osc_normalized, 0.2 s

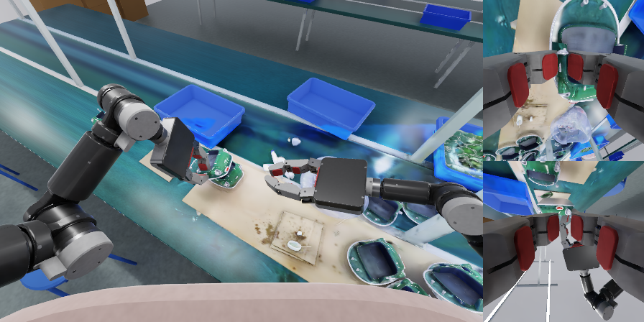R 442 -96 264, 38 85 -37, -92 40 -4, 21. L 515 123 171, 22 -28 -93, 95 -17 27, 14. Base. Camera 77 1 808, 61 -2 -79, -1 -100 1

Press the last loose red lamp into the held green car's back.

[0.000, 0.000, 0.000, 0.000, 0.000, 0.000, 0.62, 0.000, 0.003, -0.001, 0.000, 0.000, 0.000, 0.74, 0.000, 0.000, -0.004]
